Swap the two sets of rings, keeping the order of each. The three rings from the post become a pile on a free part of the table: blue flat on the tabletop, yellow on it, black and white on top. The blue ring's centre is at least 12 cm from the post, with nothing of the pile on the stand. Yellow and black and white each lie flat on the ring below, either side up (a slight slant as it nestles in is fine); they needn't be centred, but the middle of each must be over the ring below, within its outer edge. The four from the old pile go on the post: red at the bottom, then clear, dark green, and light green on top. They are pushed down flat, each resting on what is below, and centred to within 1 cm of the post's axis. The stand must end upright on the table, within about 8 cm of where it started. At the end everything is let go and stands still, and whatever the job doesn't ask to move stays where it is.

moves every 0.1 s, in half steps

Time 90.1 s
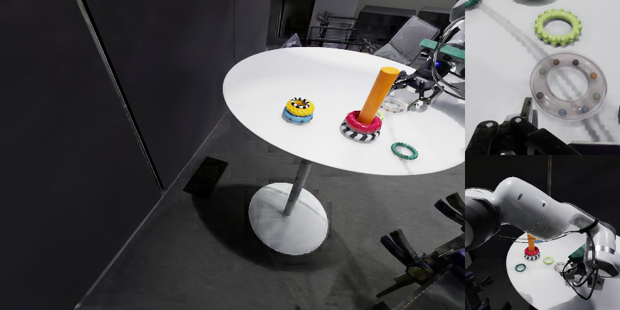C546 R640599406430564468458500591088e666499325

R478500484
R480498484
R484494484
R489492485
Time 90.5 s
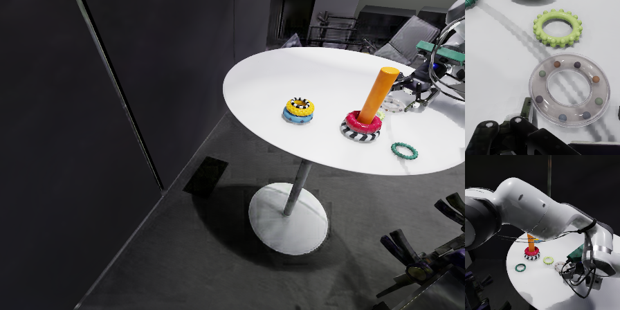C546 R638600406430564467458500591088e665499325

R493490485
R493490485
R494490487
R494490487
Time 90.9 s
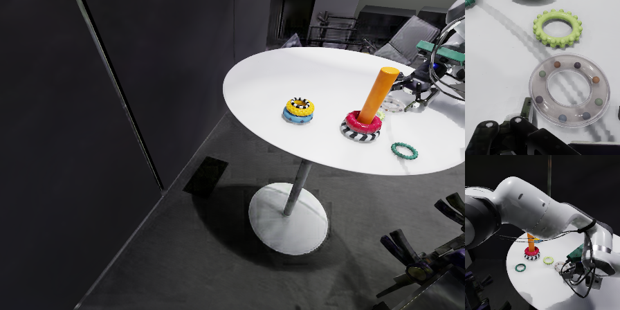C546 R638600406430564468458499591088e665498325

R493490485
R495496485
R497502486
R499506490
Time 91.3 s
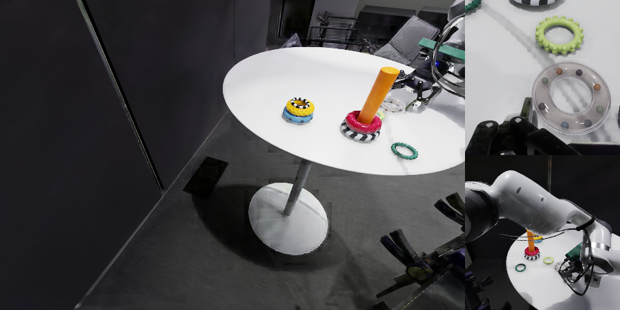C546 R637598405430564468457498590088e665495324

R500506494
R502504499
hold
R501500504
R501500504
R501500504
R501500504
R501500504
R501500504
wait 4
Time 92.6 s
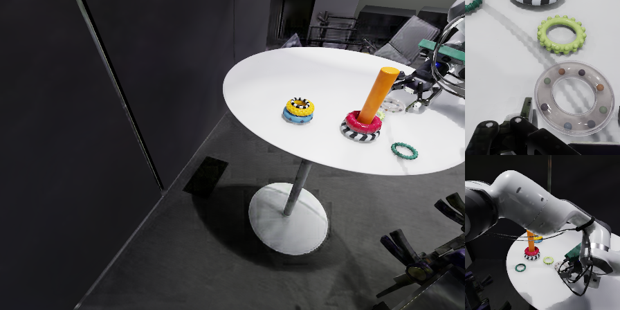C546 R637599404430564468457499590088e665494324

hold
R500502500499500498460
R500502500499500498460
R500502500499500498460
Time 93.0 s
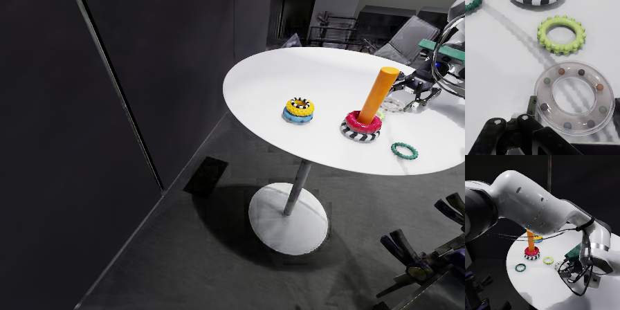C546 R637599404430564468457499590079e665494324

R500502500499500498460
R500502500499500498460
R500502500499500498460
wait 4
R497482499
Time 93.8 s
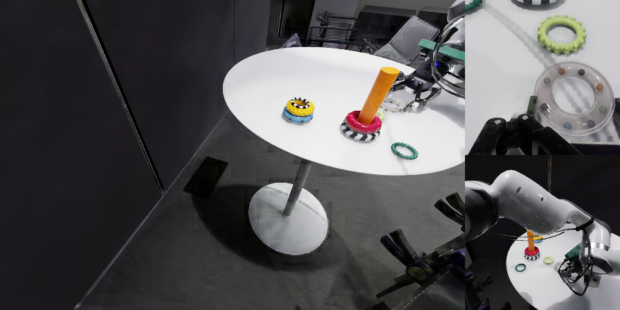C546 R637599404431565468457499590079e665494324

R496462495
R487424487
R478390480
R469360464
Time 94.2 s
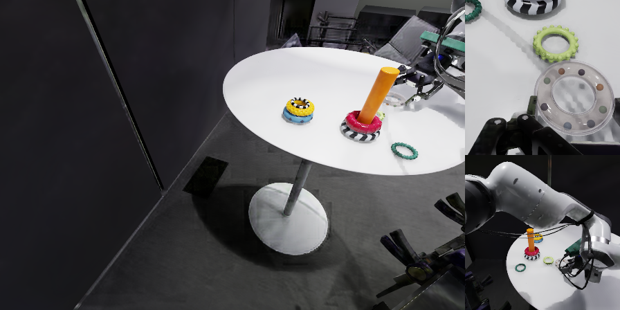C546 R636592405431566469457498590079e663489323

R461342452
R456338439
R454338431495498504490
R446348421495500504490
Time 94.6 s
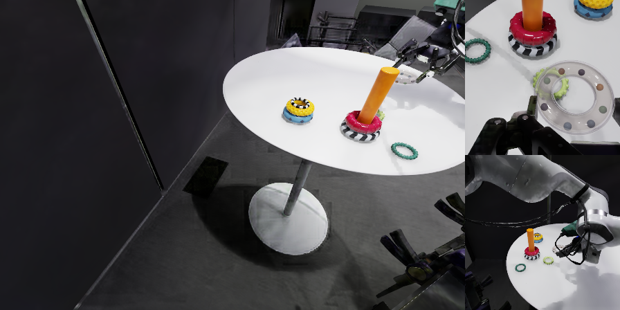C546 R630570402432566469457498590079e660474316

R440356415496500506490
R425374403496500506490
R412388394496500506490
R408418396496502506490
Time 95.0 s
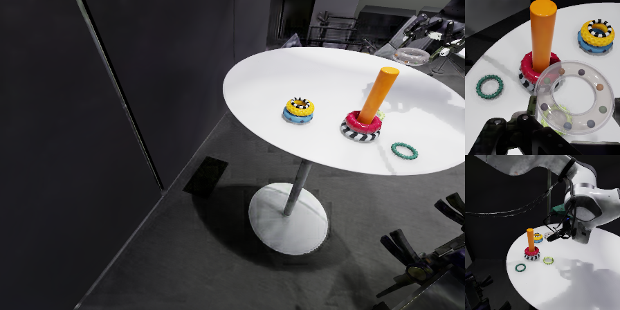C546 R620553393433566467455499589079e656460306

R410442401497504505490
R415462410499506504490
R442476435500506506490
R449486441500508506490
